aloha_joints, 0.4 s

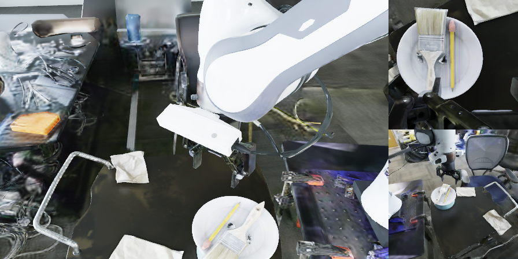R joints 106 36 -96 -153 57 134 84, 400 24 216, 2 3 -100, 85 -53 1, 88. Camera 406 464 633, 7 -82 -57, -100 -8 0
[1.854, 0.633, -1.680, -2.668, 0.988, 2.333, 1.464, 1.00]

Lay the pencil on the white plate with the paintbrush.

[1.889, 0.665, -1.710, -2.666, 0.953, 2.297, 1.524, 1.00]
